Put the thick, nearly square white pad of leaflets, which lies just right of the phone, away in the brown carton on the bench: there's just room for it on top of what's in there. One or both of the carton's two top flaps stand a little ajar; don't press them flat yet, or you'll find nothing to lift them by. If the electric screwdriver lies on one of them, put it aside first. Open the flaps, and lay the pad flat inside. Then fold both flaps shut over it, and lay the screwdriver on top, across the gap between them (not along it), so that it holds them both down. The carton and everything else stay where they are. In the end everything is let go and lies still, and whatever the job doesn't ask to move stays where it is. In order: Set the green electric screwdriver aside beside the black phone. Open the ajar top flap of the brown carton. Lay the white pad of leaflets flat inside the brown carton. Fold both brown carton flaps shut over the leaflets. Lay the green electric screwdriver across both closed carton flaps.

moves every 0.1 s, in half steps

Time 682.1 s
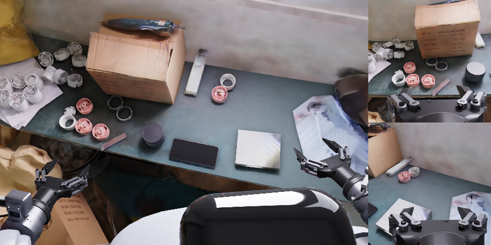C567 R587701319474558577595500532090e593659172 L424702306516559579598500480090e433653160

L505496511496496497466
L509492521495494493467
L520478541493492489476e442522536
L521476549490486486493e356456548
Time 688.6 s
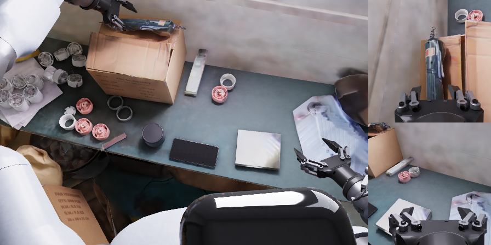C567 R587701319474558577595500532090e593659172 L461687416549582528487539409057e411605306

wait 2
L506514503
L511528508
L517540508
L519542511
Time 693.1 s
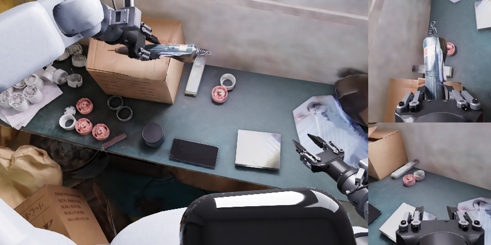C567 R580700324468556577593501537042e605656177 L483678376546585527493534406037e393593287

R429478559507482507460e575518567 L549548394494500501490
R420478567507480507466e589520587 L549550396496500501490
R414476569507478505481 L549556398494500501490
R414476569507478507500 L550558402494500501490
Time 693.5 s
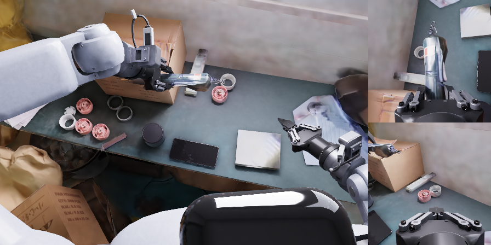C567 R563695337454550574586503551000e618662194 L493687358544585527495532405037e391595285

R413474571509478507500 L547568426
R417478571507480507500e566508622 L544576448494502501490e524512534
R418478569507480509500e563498628 L539592479e539514550
R420482567507478505500 L534602503
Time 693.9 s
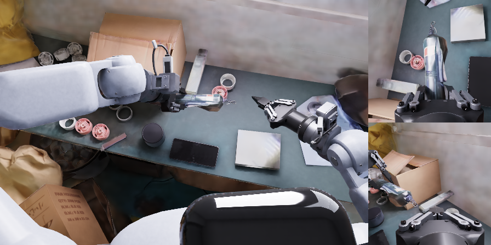C567 R545689351440543568576504565000e628667219 L502702351544586525495530405037e396599292

R420482569507480507500 L528610518
R417478571507480507500 L529610524
R419480571507480507500e498512627 L520614517e548548545
R419480571507480507500e491506624 L509616507e543550536
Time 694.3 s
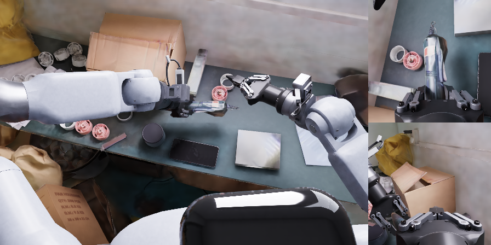C567 R529684363429536561566504575000e628672242 L507720356545586525495531405037e404608301

R421488570505480505500 L498606498
R420490569505480507500 L499590494
R418504563505482509500 L499564494
R417520559505482507500 L499548492
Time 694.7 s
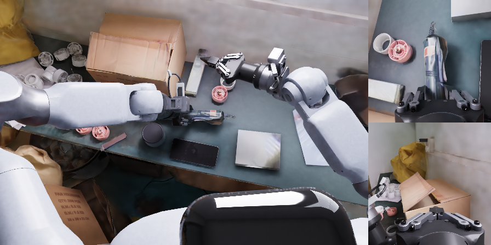C567 R508682377417529548550502586000e617677266 L507738356544586525495530405037e410617305

R425530548505484507500 L501526494e517498510
R437530544503488507500 L501512492e515488510
R460528529501492504500 L501502496
R477520521502496502500
